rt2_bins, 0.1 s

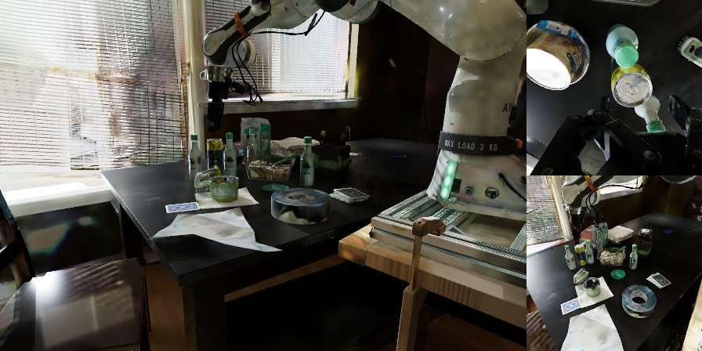R 795 76 178, 10 10 -99, -65 76 1, 73. Camera -184 778 309, 70 -67 -24, -70 -72 0

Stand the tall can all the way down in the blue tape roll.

0 129 127 123 128 128 128 40
